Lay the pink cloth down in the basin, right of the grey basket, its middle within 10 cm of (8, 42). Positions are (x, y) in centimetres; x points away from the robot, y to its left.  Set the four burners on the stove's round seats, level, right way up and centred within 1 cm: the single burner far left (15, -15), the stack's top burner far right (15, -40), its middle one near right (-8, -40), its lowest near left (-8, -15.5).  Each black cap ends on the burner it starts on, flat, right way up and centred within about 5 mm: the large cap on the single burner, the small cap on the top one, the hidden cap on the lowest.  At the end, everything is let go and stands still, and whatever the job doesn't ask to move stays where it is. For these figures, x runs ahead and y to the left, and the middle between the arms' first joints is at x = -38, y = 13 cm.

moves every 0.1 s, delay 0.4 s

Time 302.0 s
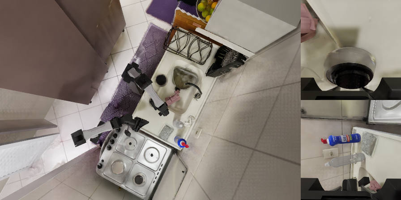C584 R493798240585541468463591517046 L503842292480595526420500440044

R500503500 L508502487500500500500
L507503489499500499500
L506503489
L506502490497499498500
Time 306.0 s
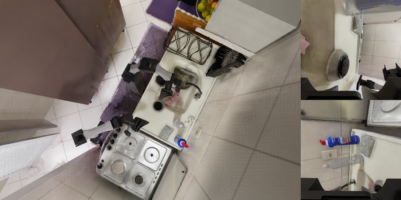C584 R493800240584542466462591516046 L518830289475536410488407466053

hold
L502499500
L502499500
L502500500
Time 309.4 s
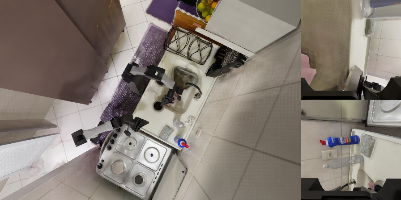C584 R493799240584542466462591516046 L522846277467537413488407465058

L500501500500500500490
L500500500500500500490
L500500500500500500490
L500500500500500500490
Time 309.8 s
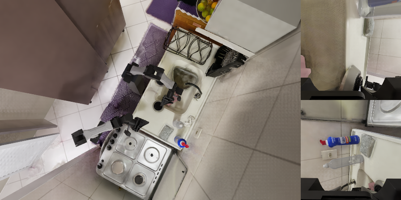C584 R493799240584542466462591516046 L522845277468539414485408464050

L500500500500500500490
L501506502502500499490
L500508502503500499495
L500508502503500499490
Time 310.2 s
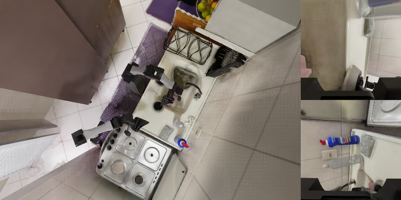C584 R493799240584542466462591516046 L522844276468538413486407465036

L501509502503500499490
L501509502503500499495
L501509502503500499495
L500501503501500501495
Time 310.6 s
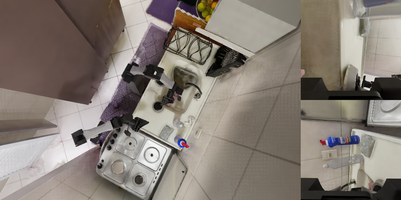C584 R493799240584542466462591516046 L522843276467535412486406467031

L499494503498500503505
L499487503496500503500
L499480502495500504500
L499475501494500503500
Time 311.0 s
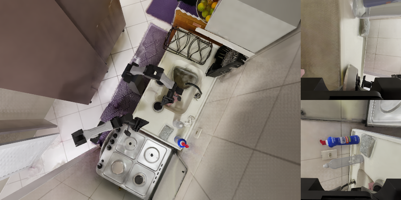C584 R493799240584542466462591516046 L522842276467535412486406467030

L500471500494500502500
L501470499494499501500
L503470499494499500500
L503474499493499501505
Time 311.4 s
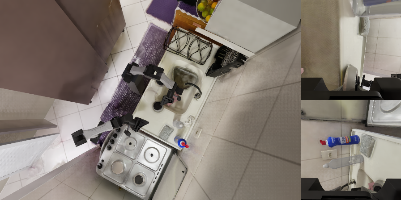C584 R493799240584542466462591516046 L521842276466535413487406467030

L502476499493500502500
L502477499493500502500
L502477498493500502500
L502478498493499502500
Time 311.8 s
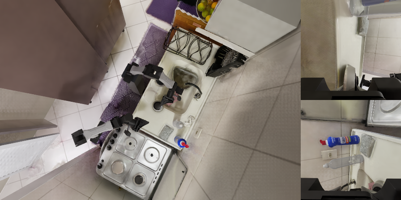C584 R493799240584542466462591516046 L521840277466536413486407466027

L502479498492499502505
L502479498493499502500
L502482498493500502500
L500485498493500502500
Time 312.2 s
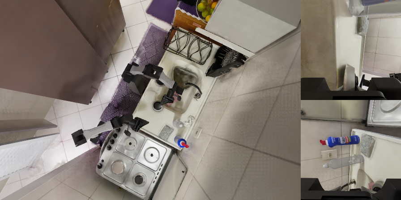C584 R493799240584542466462591516046 L521839277466537413486407466026

L499486497493501502500
L498487497494501502500
L498490497495501502500
L499493498497500501500
